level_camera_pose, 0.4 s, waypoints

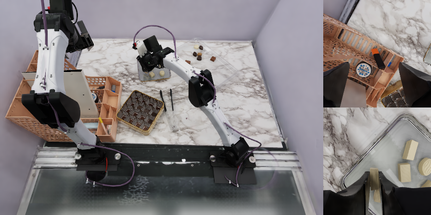R -96 795 690, -58 70 43, 59 0 81, 13. L -352 546 568, -32 77 55, 87 0 50, 86. Camera 839, 0 88 48, 100 0 0
R476699422442570543559500581013 L412637392468577555587500550086

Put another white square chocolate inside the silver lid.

R476700424443569544561500579000 L412637392468577555586500550086
